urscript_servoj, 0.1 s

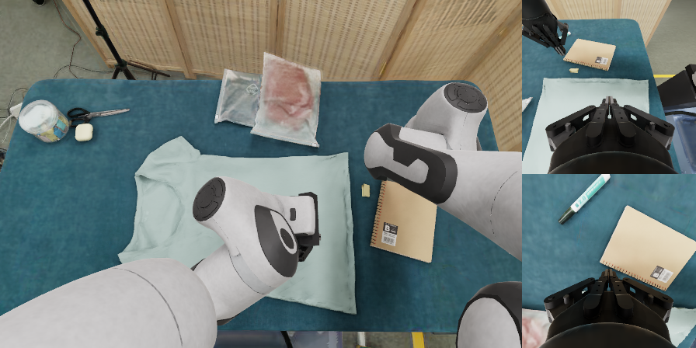R joints -12 27 3 -119 -1 145 25, 583 -340 68, 0 1 -100, -98 -20 0, 1. L joints -31 11 -10 -137 -78 157 72, 393 -137 125, 3 -58 -81, -100 -5 0, 1. Camera 246 -31 853, 36 2 -93, 7 -100 0
servoj([-0.2053, 0.4701, 0.0533, -2.0689, -0.0238, 2.5387, 0.4373]) # right
rq_move(251) # right
servoj([-0.5442, 0.1980, -0.1812, -2.3948, -1.3600, 2.7329, 1.2651]) # left
rq_move(251) # left

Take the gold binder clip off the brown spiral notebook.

servoj([-0.2034, 0.4658, 0.0520, -2.0695, -0.0250, 2.5353, 0.4410]) # right
rq_move(255) # right
rq_move(255) # left
